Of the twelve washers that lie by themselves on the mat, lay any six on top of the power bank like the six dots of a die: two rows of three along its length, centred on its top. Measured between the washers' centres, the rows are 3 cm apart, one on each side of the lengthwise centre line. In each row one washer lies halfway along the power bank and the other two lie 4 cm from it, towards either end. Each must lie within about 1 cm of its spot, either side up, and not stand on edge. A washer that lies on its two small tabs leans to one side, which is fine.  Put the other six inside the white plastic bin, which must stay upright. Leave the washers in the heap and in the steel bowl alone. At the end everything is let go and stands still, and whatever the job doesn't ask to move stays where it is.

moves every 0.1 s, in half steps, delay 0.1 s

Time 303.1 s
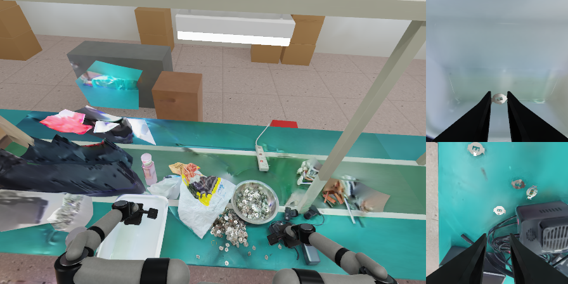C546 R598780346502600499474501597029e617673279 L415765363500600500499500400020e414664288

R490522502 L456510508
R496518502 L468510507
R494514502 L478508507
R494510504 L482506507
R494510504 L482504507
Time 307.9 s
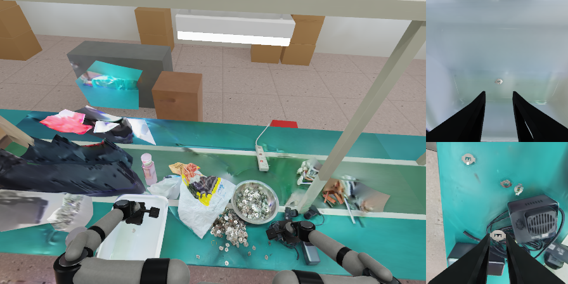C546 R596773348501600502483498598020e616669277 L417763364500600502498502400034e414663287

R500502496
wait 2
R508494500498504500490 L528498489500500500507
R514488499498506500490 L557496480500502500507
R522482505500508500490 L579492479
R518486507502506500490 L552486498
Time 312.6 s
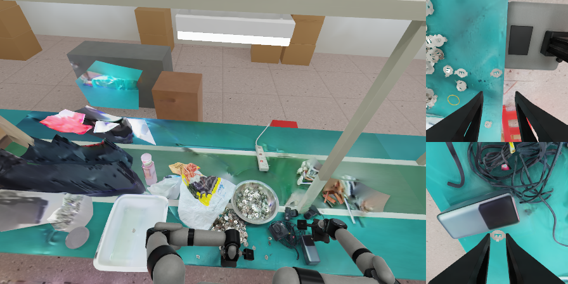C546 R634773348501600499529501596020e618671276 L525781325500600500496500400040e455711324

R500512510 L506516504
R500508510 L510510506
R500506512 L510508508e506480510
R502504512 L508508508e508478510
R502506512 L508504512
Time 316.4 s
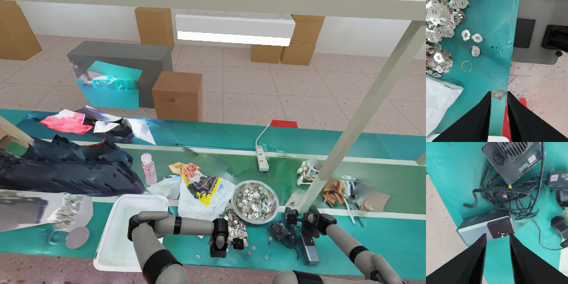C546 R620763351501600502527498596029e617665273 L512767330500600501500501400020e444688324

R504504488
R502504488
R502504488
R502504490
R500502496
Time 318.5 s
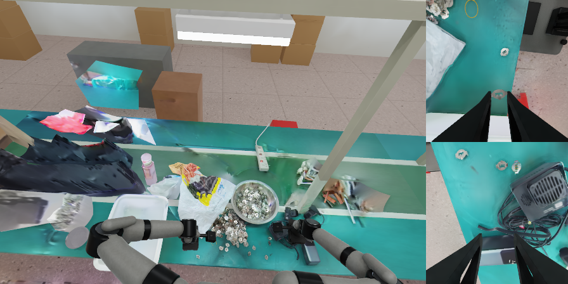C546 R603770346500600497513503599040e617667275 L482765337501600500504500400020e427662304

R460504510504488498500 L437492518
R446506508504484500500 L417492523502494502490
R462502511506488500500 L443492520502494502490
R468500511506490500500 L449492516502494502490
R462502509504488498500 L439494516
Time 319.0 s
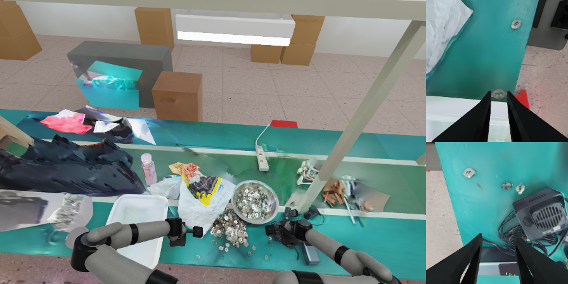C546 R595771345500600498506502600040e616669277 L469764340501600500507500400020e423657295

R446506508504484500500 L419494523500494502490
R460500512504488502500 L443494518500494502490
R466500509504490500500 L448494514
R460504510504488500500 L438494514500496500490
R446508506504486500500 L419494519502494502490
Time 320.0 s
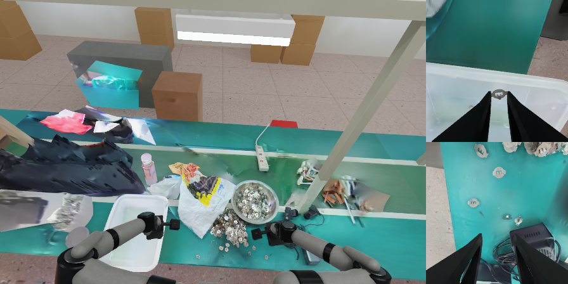C546 R578775345501600499491502600040e615674283 L441764347501600500511500401020e420655285

R464504505504490500500 L452498512
R460510506504488500500 L441498516500498500490
R446514504502484502500 L417498519500494502490
R460508506502488502500 L442498510500494502490
R466510505502490500500 L452504508500496502490
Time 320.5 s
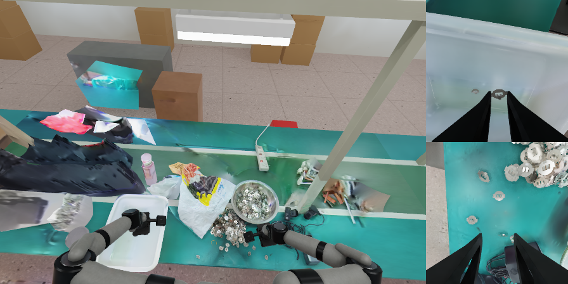C546 R569778345500600499482501598040e613677287 L425764351500600500514500401020e419655284

R464518503502488498500 L442504514500496500490
R456522502502486500500 L427504517
R468516503502490502500 L448504510
R488512506 L464508505
R496514508 L466510507
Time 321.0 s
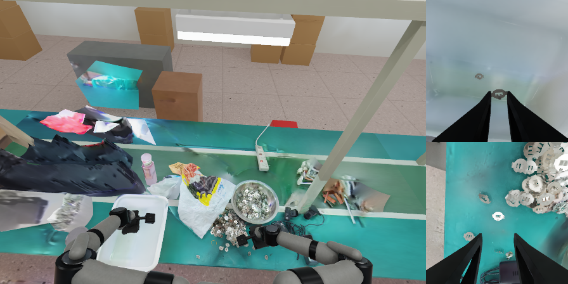C546 R562782344500600499475501597040e611681291 L413766353501600501516501401020e418657285

R494516508 L460508508
R492512510 L472508505
R492508510 L482506509
R492506510 L484504509
R492504510 L486504507
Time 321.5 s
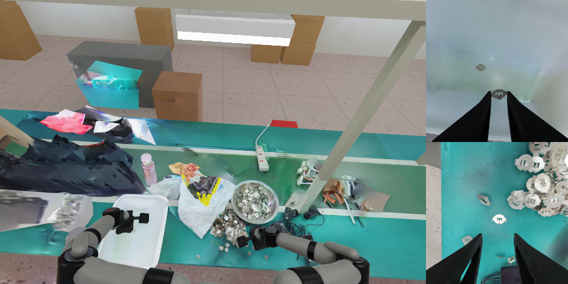C546 R563785344501600498476502597040e611683292 L406768355501600501517501401020e418659287

R492504510 L488502504
R494502510 L488502504
R492502510 L488502506
R494502510 L488502504
R494502510 L492500504
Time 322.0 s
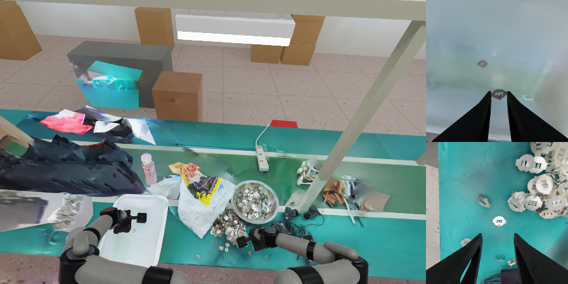C546 R563787344501600498476502597040e611684292 L403769355501600501517501401020e418660288

R494500510 L496498504
R492498510 L498498504
R492498510 L500498504
R492498510 L500498504
R494498508 L498496504
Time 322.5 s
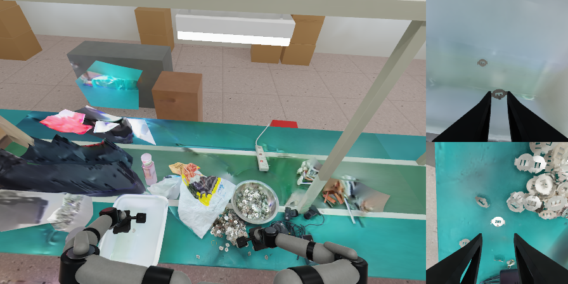C546 R563787345501600499476501597040e611685292 L403769355501600500517500401020e418660289

R496498506
hold
hold
hold
R498504498 L500530500
R494510494 L500560500
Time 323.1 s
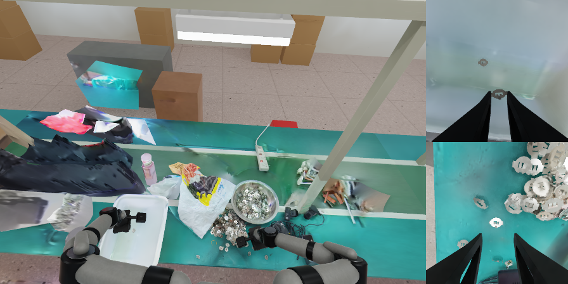C546 R562787345501600500475500597040e611685293 L402769356500600501517501401020e418661289

R494512494 L506574496
R498518494 L508576494
R502524496 L504574500
R502524496 L504570500
R500520496 L506550496
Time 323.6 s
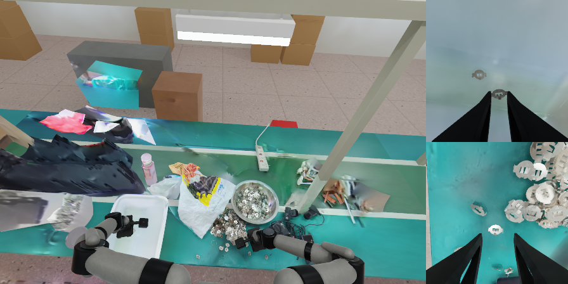C546 R561791345500600500474500597040e610687294 L402786356500600500517500401020e418670297

R500518498 L506528498
R502512498500502498468 L500510502502498500517
R500504500500502498468 L498502504502498500517
R500500500500500500482 L498502500500500500513
R502500498500500500490
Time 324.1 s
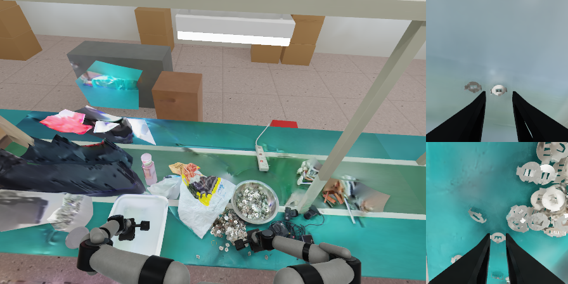C546 R561794345500600500474500597020e609690294 L402791356500600500517500401034e419674299

R504500498500500500490
R504500500500502498490
hold
R500472498 L502464500
R500444498 L502426500
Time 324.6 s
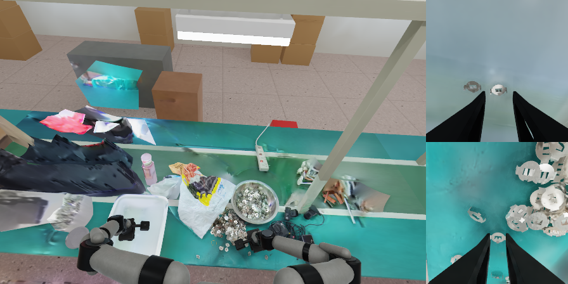C546 R561793345501600500475500597020e610688294 L403791355500600499517499401035e419673298

R524426497 L518398505
R558426500 L524396501504496504500
R582428495 L552402492
R592426497 L568404491
R558452498 L540438498
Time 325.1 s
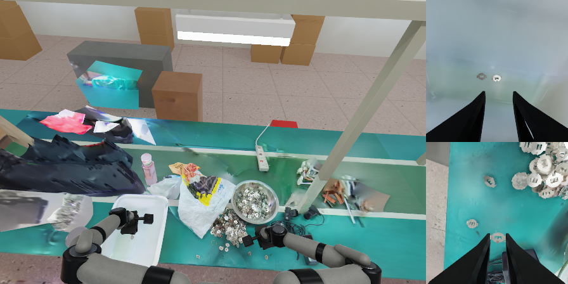C546 R571778344501600501474500596020e613677286 L412769356500600500515500401035e418660289

R524482499 L506476500
R494498496 L490502490
R490500494 L490502488
R492500494 L490502490
R492500494 L492502490
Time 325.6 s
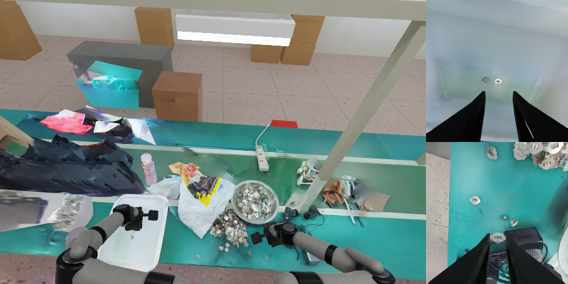C546 R578773345503600502476499597020e615671281 L417763357500600502514502401035e419656286

R494500496 L494500494
R496500498 L498500496
hold
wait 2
R514496497500504502490 L530498495500510500506
R530494497500508502490 L560494492500518500506
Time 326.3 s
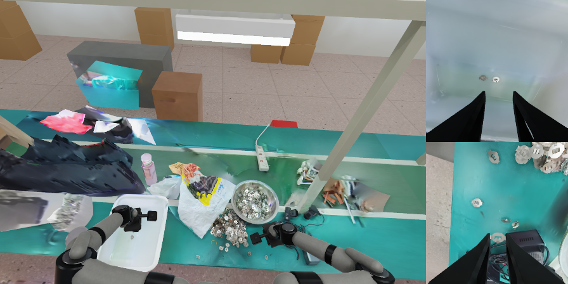C546 R577773344501600500475500597020e615671281 L416763355500600501516501401036e419656285

R544490500502510500490 L580490493500526498500
R536492503502508498490 L550488504502518500500
R536494505502510498490 L548494502502516502500
R540492506502510498490 L564500496500522502500
R552490506504512498490 L586500495500528498500
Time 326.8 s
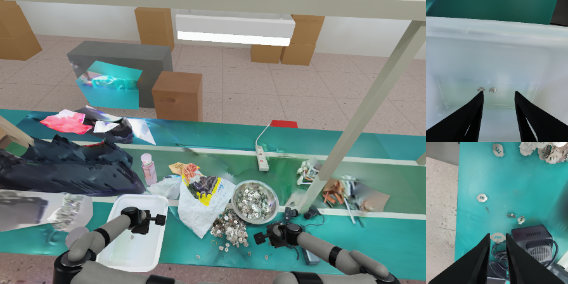C546 R581772342500600499480501598020e615669278 L428762352500600500503500400040e419655284

R538492505504510498490 L556496504502518500500
R538492505504510498490 L550498502504516500500
R542492504502510498490 L564504498502522500500
R554490504502512498490 L584504495502528500500
R538492505502510498490 L558500502502520500500
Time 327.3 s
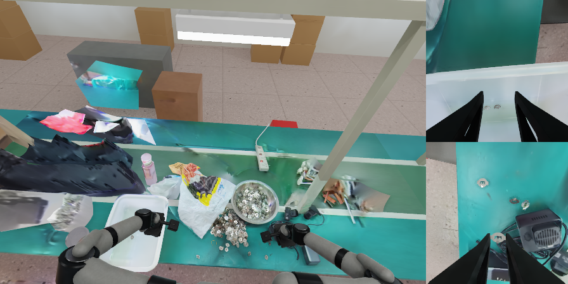C546 R590771342500600499487501599020e616667275 L444763350500600499486499401040e420654287

R536494503504510498490 L554500502502518500500
R540494502504510498490 L566504498502522500500
R554492502502512498490 L580506495502526500500
R540494502502510498490 L560504498502520498500
R536496503502510498490 L554504500504518500500
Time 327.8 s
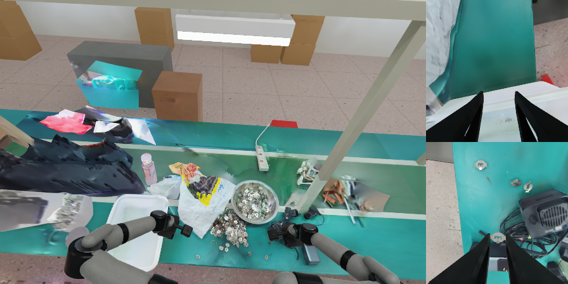C546 R597769342500600499495501600020e616665272 L459764349500600499470499405040e423655292

R540496500502510498490 L566506498504522500500
R552494500502512498490 L584508493502528498500
R540494502504510498490 L560504498502520498500e507514526
R536496503504510498490 L554506498502516500500e507518526
R540496500502510498490 L566510492500520500500
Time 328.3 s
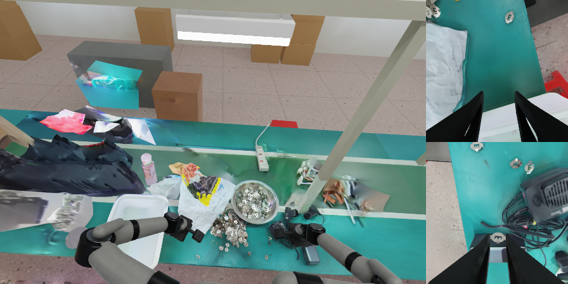C546 R604769341500600499501501600020e617664271 L472766348500600500456500410040e426657299

R552496500502512498490 L580512489500526500500
R540496500502510498490 L564506492500520498500
R536498501502508498490 L558506496500518498500
R540498500502510498490 L568510495502522500500
R552496500502512498490 L584512493502528498500
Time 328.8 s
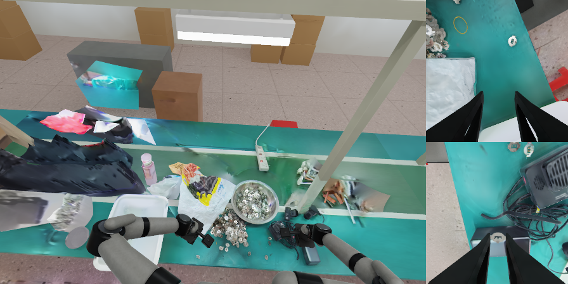C546 R611769341500600499508501600020e617664270 L485769346499600500443500418040e430660306

R538496501504510498490 L558508494500518498500
R536498501504510498490 L554508494500518498500
R542500500502510498490 L568512491500522500500
R552500500502512498490 L584516491502526500500
R536500499502508498490 L558510494502518498500
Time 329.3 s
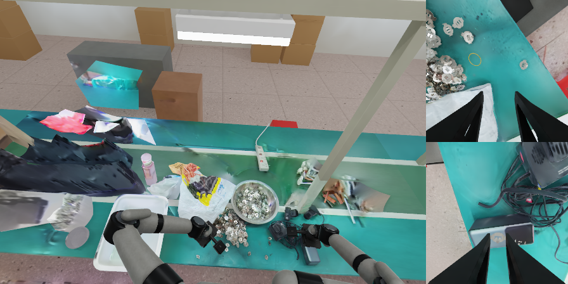C546 R620769341500600499516501599020e617664269 L501771343500600500429500429040e437665315

R534502499502508498490 L552512496500516498500
R540504500502510498490 L562516498500520500500
R550506502502512498490 L582518493502526498500
R532504503502508498490 L562510490500520496500
R528508501502508498490 L552516494500518498500
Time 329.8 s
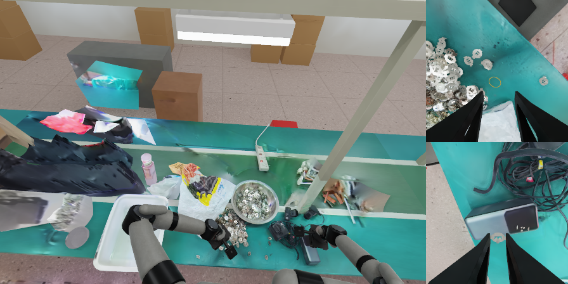C546 R628770340500600498523501597020e617665270 L515775341500600500419500441040e447670323

R532510501504510498490 L550522498502518500500
R534512501504510498490 L556522492500520498500
R526510501502506498490 L552516486498518498500
R520506505502504498490 L540514494500514498500
R512502508 L526506499502508498500e510518506
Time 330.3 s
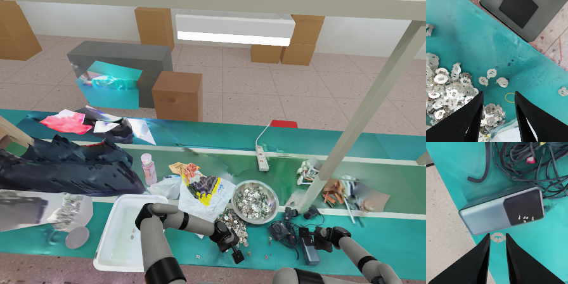C546 R633773339501600499529501596020e618667271 L524780340499600500413499451040e454676327

R508504506 L516510497
R506508506 L510514498
R508510506 L508516498
R508508506 L508512502
R508506506 L510510502
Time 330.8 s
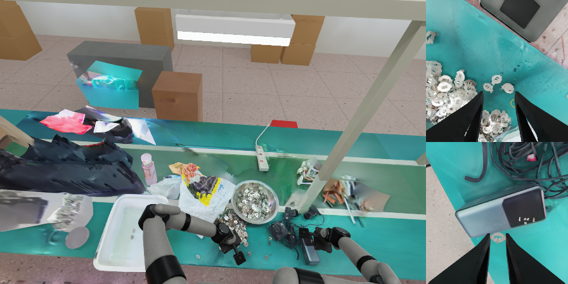C546 R634775339501600498529501596020e618668272 L526783340500600500412500453040e455679328

R508504506 L510512502
R508506506 L508512502
R508504506 L508512502
R508502506 L508506500
R508498506 L508502500
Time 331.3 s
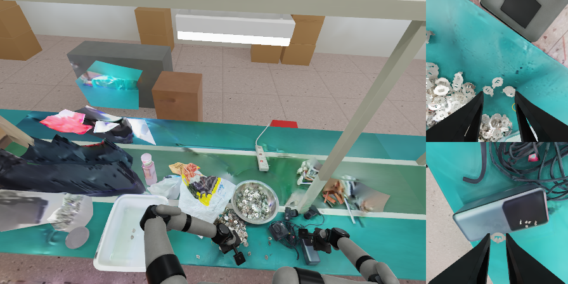C546 R634777339500600498530501596020e618669272 L526786340500600500412500453040e456681328

R510498506 L510500500
R510496506 L510500500
R508496506 L508500500
R506498504 L508500502
R504498502 L506500500
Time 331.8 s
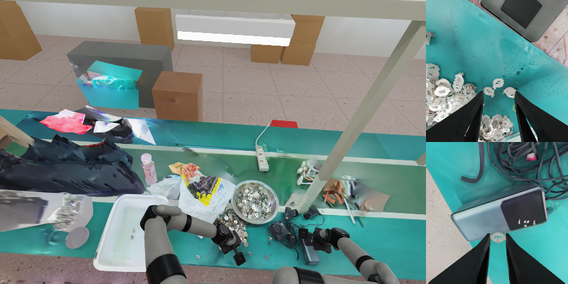C546 R634777339501600499530501595020e618669272 L527786340500600500412500453040e456681328

R504498502 L504500500
hold
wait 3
R500516504 L500528502
R500532508 L498556504
R496532504 L498552496
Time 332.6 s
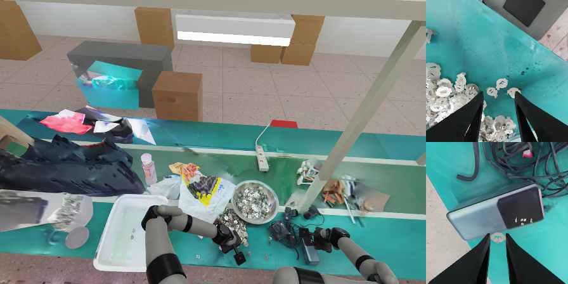C546 R635778340501600500531499595020e618670273 L527789342501600502412501453040e457683329

R494526498 L504528488
R498510500500498500514 L508506496498502498470
R500504500500500500511 L502502500500502500470
R498502500500498500508 L500500500500500500481
L502500500500500500494
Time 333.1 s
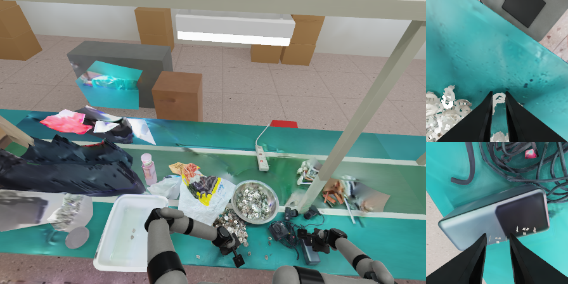C546 R635782341501600500531500595029e618672275 L527794341500600501412501453016e458687329

L502500498500500500494
L502500498500500500494
R498476500 L500462498498500500504
R498450500 L500426498
R476434499 L478402507
R466428497 L453404518
R436434492 L427408517
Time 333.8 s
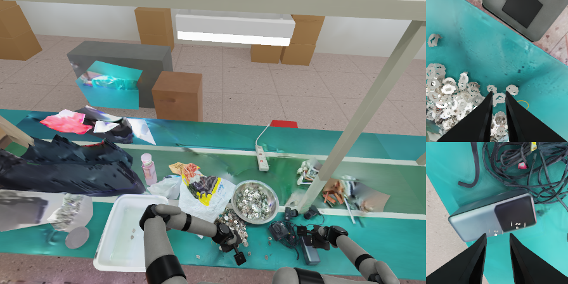C546 R631774342501600501528498596029e618668272 L526781341501600500411501455016e455678327

R422434495 L419406515
R454458496 L446440514
R490484496 L476476511
R508500488496506500500 L498498496
R503504486496504502500 L500500494
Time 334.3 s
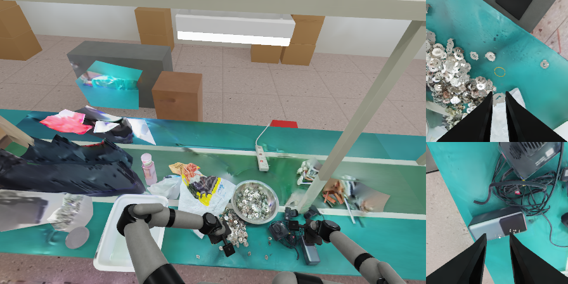C546 R620763344501600503527497596029e616662268 L513767344500600502412501453016e444664320

R502504488 L500500494
R504504488
R502502490
R500502494
hold
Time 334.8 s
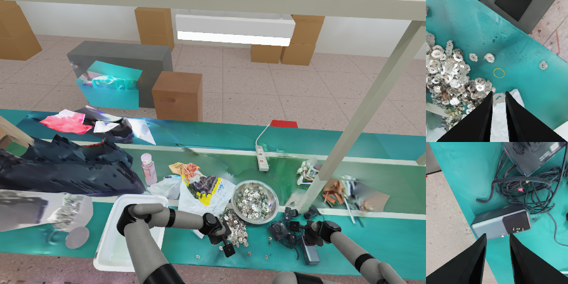C546 R620763342501600501529499596029e616662268 L513767344500600501412500453016e444664320

hold
hold
R486504499500498500511 L470496501500494500500
R472508495500494500511 L440494504500488500500
R464510495500490500507 L422492511502484500500
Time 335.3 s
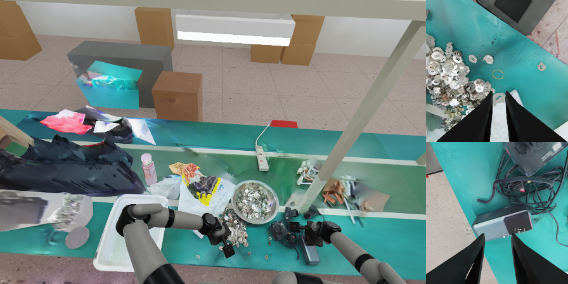C546 R619764341500600500529500596037e616662268 L511767343500600500412500453016e443664319

R478504501502494498500 L448494512504490500500
R482502505504494496500 L454492508502492498500
R474506503504492498500 L442492506502488498500
R464508501502490500500 L420492509502482500500
R482502505502494498500 L448494512504488500500
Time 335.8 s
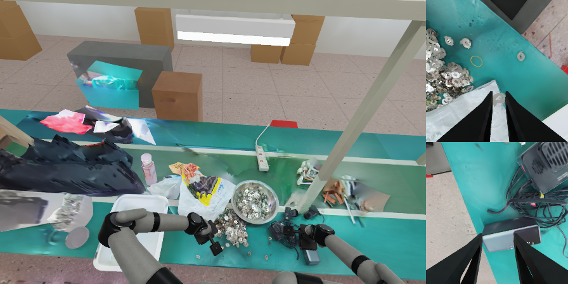C546 R612766338499600498524502597040e616662267 L496766343500600500417500444016e434659310

R478504505504492498500 L454494510504490500500
R472508503504492498500 L442494506502490500500
R462510499502490498500 L422494507502486500500
R476504507504492498500 L448494512504488500500
R476504507504492498500 L448494512504488500500
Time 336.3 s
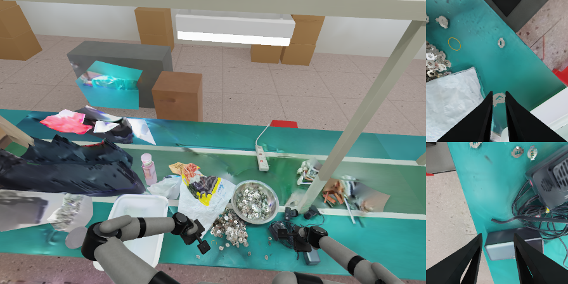C546 R606768337500600498519502598040e616663268 L483765343501600499423500436016e428656301

R474506505504492498500 L434494512504486500500
R460510502502490500500 L414494513502484502500
R474504505504492500500 L442496514502488502500
R478506505504492498500 L448494512504490500500
R474508503504492498500 L434496508504488500500
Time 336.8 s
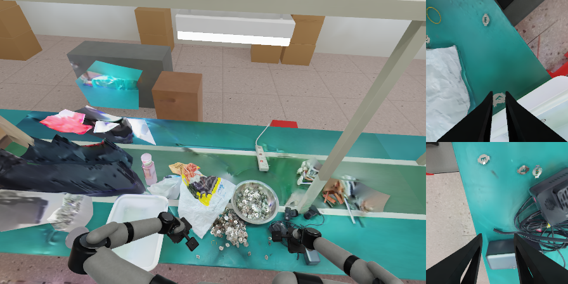C546 R600770336500600498514502599040e616664269 L470764344501600499429500430016e424654293

R462510503504490500500 L414496511502482502500
R460510506504488500500 L410496513502482502500
R462512501502490498500 L418494511504484502500
R462512499502490498500 L418494511504484502500
R474506505504492500500 L446496508502490500500
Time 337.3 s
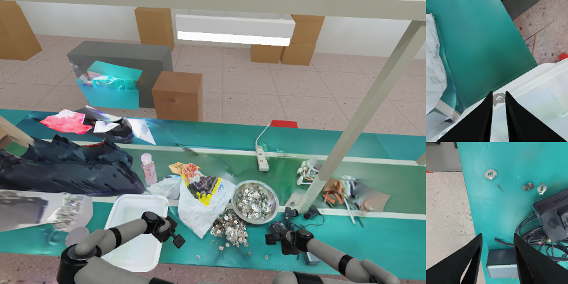C546 R592773335500600498508502600040e616666271 L452764345500600500438500422016e421653286

R476508505504492500500 L446498508502488500500
R472512503504492498500 L436498506502486500500
R460514502504490500500 L416500507502482502500
R472508505504492500500 L444500506502488500500
R478508505504492500500 L450500508502490500500
